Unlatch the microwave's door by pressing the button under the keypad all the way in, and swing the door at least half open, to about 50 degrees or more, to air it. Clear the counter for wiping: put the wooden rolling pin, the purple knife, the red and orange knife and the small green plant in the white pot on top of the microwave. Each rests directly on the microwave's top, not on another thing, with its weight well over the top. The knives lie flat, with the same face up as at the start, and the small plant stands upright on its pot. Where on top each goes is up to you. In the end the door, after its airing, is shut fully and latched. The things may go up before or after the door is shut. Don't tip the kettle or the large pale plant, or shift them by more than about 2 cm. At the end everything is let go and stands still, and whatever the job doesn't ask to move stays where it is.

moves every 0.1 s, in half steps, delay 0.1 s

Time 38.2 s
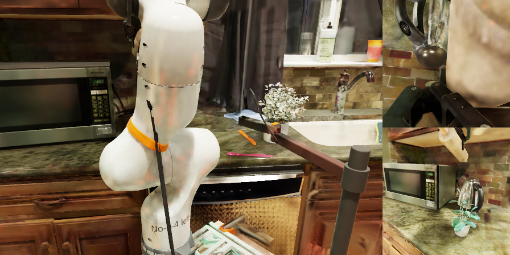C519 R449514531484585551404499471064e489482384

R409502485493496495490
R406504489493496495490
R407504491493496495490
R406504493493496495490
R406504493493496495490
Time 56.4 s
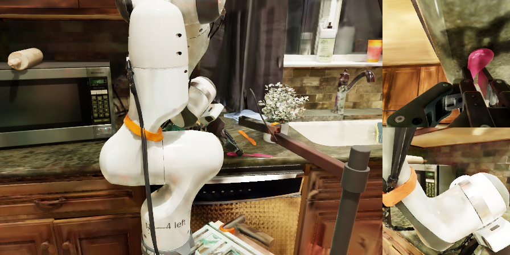C519 R546608491570572497504499600015e489484403

R504512502498502501485
R504512502498502501485
R504512502
R504512502
R504512502
R504512502
R503492501
R503474501
R492440502
R480406502
R480410497
R480428493
R485454486
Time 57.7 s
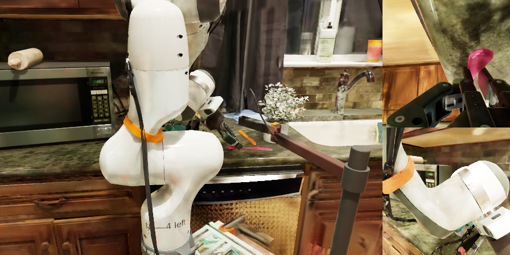C519 R545599494570572499505497600015e489483399

R488472484494500501490
R488480484491502500490
R488482484491502500490
R490482487494500501490
R493484492
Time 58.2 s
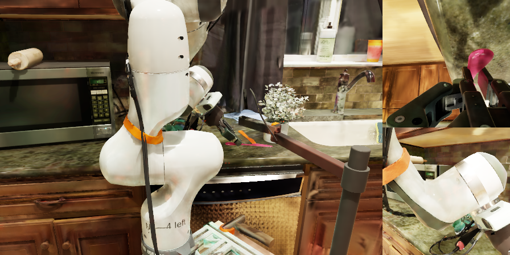C519 R544597492570572497505499600015e489483397

R498490497
R501496497
hold
R501506497
R499506498
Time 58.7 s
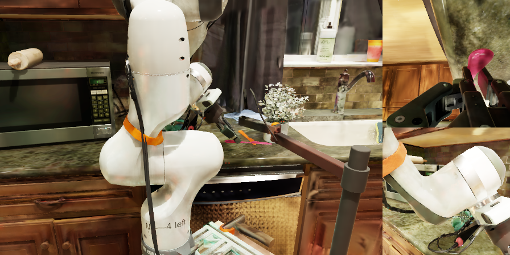C519 R544595492569572497505500600015e489482394

R500504500
hold
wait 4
R465470506502486499490
R427438509502470499490
R396408511502456499490
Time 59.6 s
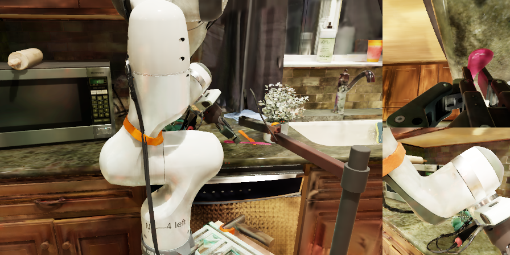C519 R540594493569572500500500600015e490482391

R382388503500450500490
R380382495500446500490
R379384490500446500490
R381390489500448500490
R380394492497448499490
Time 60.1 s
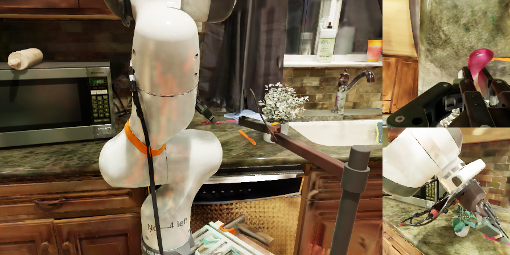C519 R519576497566572521471499596015e492483374

R381396494497448499490
R382398498497448499490
R381400501497448499490
R381400505497448499490
R380398511497450499490
